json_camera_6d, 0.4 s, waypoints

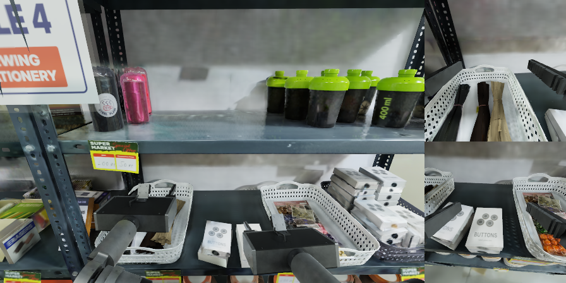R 140 224 501, -7 8 99, 100 -4 7, 92. L -165 140 561, 4 -19 98, 100 1 -4, 92. Base. Camera 516, -1 -94 -33
{"right": {"position": [0.140, 0.224, 0.501], "rotation": [-0.042, -0.996, 0.073, 0.997, -0.037, 0.069], "gripper": 0.092}, "left": {"position": [-0.165, 0.140, 0.561], "rotation": [-0.003, -0.981, -0.193, 0.999, 0.006, -0.043], "gripper": 0.092}, "base": [0.000, 0.000, 0.000]}

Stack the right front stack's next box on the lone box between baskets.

{"done": true}
